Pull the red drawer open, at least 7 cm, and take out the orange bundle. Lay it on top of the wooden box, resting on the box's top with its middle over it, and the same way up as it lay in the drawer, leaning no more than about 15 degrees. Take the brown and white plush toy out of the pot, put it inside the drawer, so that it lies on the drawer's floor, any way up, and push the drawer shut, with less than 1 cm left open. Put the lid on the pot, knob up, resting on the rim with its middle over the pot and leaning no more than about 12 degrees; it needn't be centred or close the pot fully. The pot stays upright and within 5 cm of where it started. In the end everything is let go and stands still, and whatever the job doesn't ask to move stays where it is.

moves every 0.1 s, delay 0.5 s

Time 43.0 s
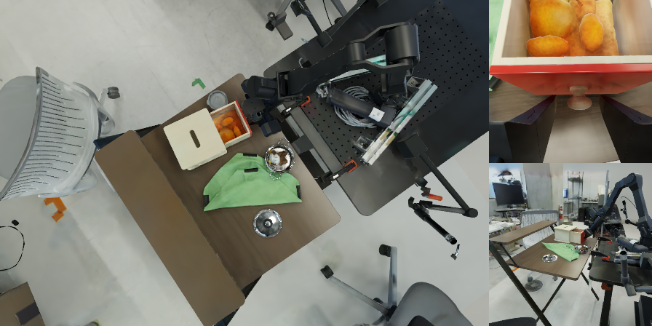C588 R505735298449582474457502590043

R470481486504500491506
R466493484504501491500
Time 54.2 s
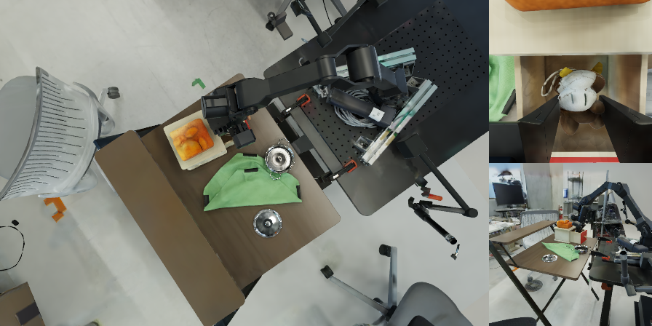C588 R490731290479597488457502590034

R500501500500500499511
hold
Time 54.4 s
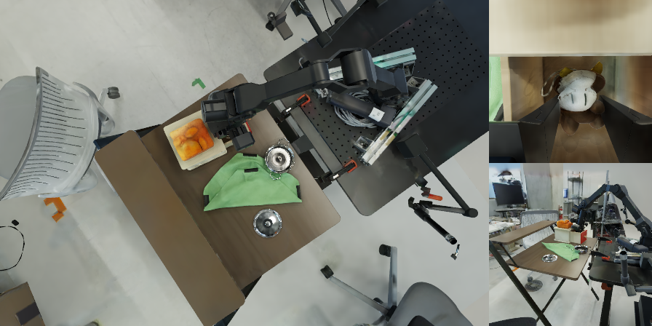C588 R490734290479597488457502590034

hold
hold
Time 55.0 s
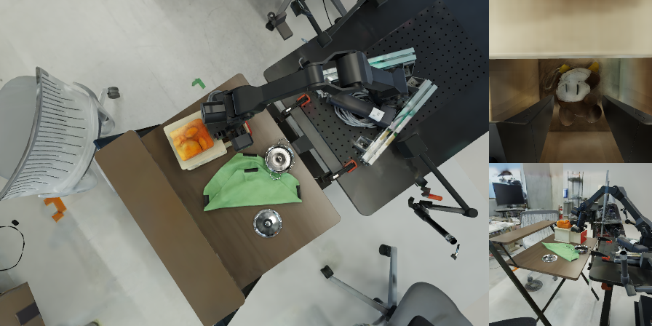C588 R489737290479597488457502590049

R508457503499500503500
R520469509496500508500
R532482515494500512500
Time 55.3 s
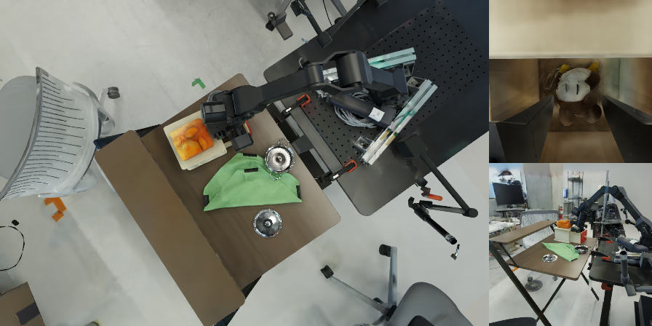C588 R489737290479597488458502591049

R539499518493500514500
R537506518493500515500
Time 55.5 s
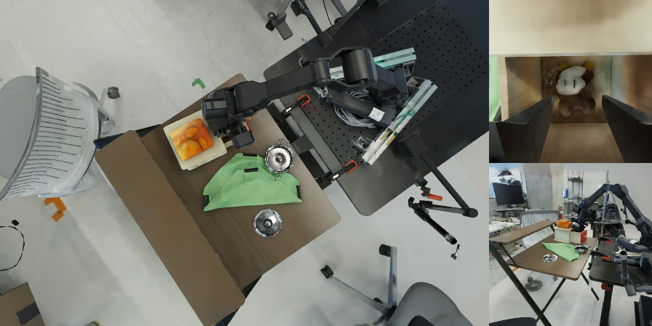C588 R490731291477596487458502591049

R526521511494499514500
R514532505495500513500
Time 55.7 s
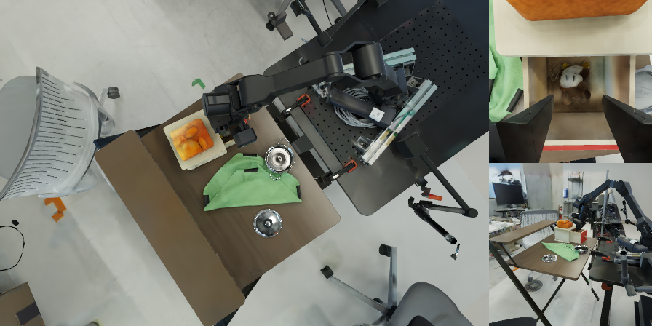C588 R492722291474595486458502591049

R500529499496500509500
R492521495497500506500
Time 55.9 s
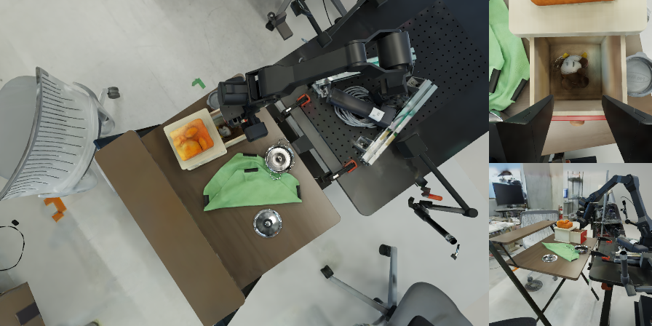C588 R501719296463591481458502591049

R481509492498500504500
R478505490
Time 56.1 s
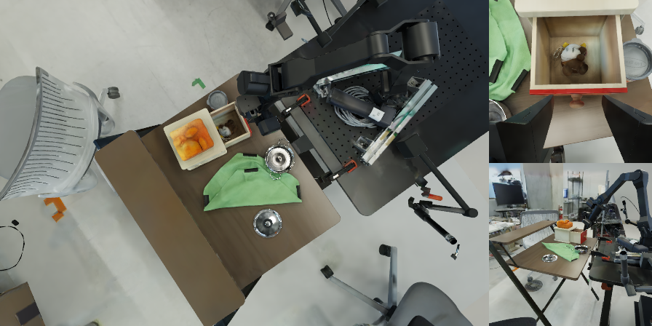C588 R506722298456587477458503591049

R471500486
R468500485
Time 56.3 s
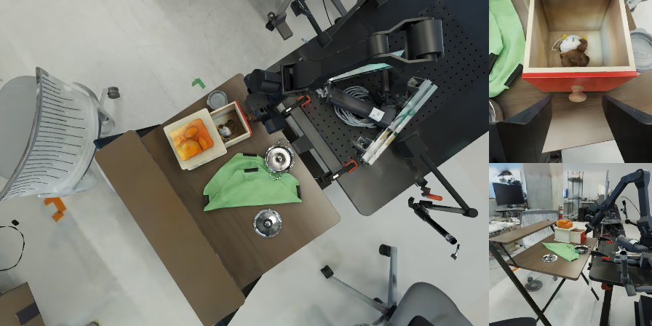C588 R507728299449582475458502591049

R466498484
R466499484
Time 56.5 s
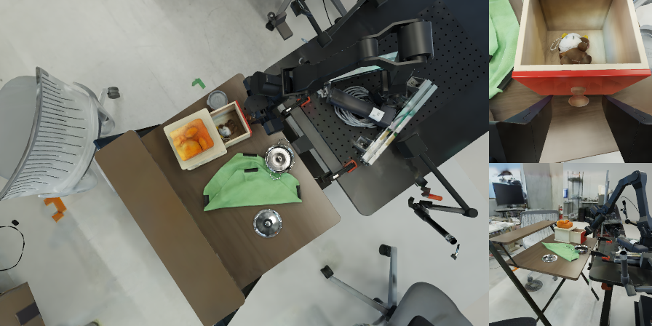C588 R505731298446580473458502591049

R472499486
R478500489
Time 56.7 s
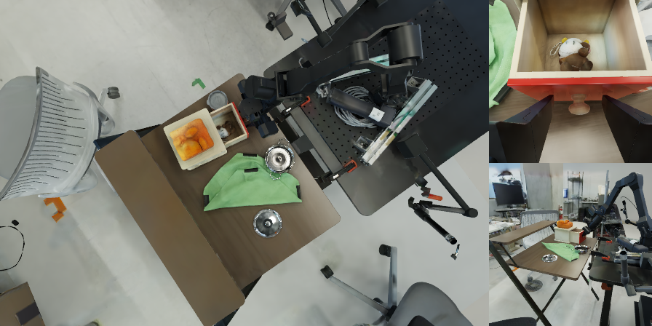C588 R500732295445579472457502590049

R484501493
R486500494
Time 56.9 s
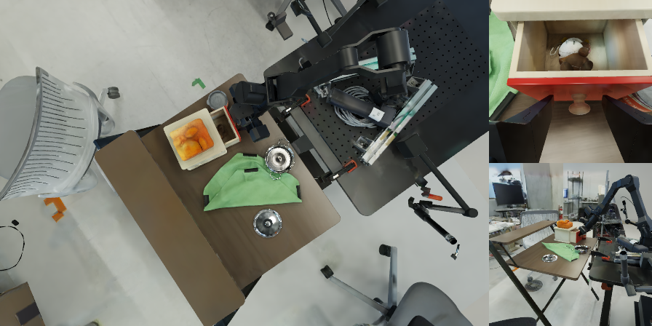C588 R492732292446579473457502590049

R492499497
R498500499
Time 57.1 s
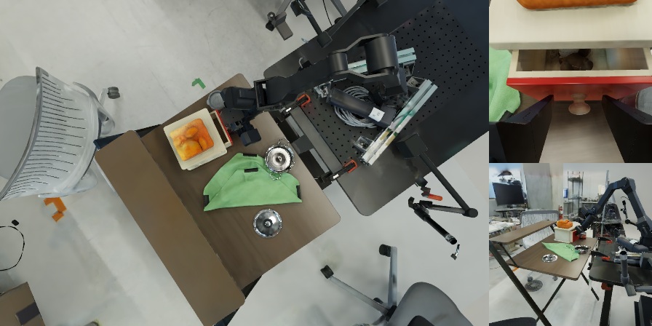C588 R487732289446579472457502590049

hold
hold
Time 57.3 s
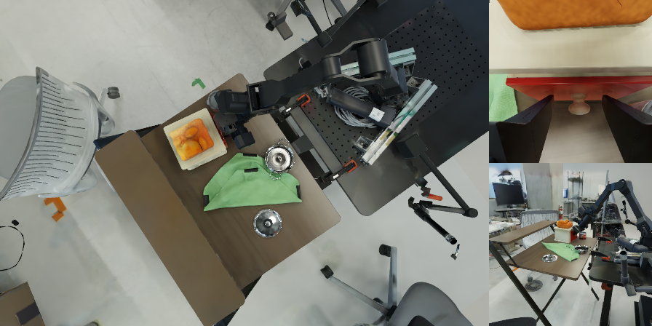C588 R482733287446579473457502590049

hold
hold
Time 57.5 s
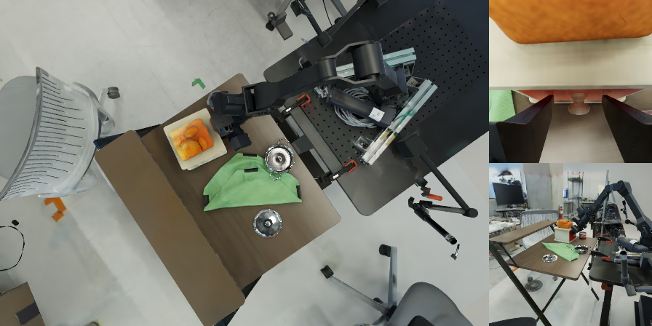C588 R481733286446579473457502590049

R512492502501500498500
R523483504501500497500
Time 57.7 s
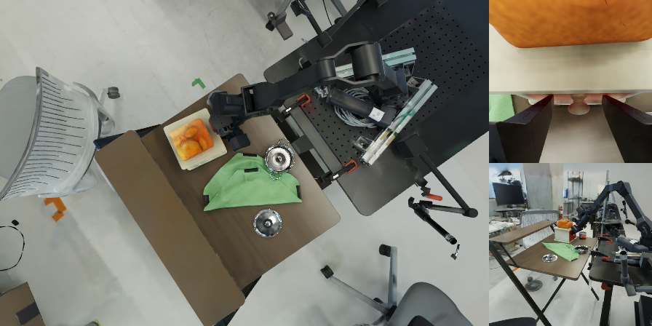C588 R481733286446580473457502590049

R532479495502499496488
R537480485503498495488
R533488463504496494500
R528497447505494493500
R525501437505493492500
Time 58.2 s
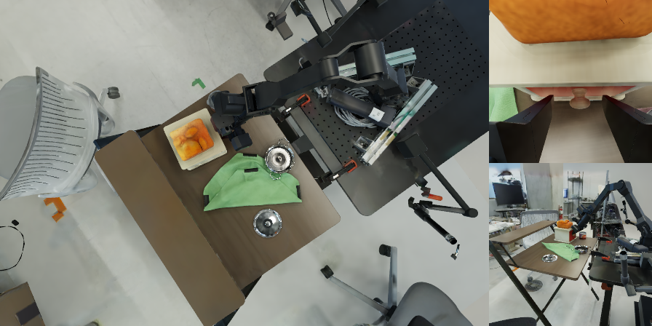C588 R483731287447580473458502591049

R525501436505493492500
R525501436505494493500
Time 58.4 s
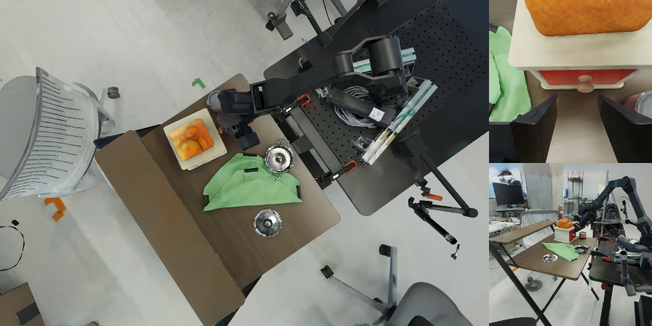C588 R490726285450582474457502590036

R525502435505494493500
R524502435505494493500
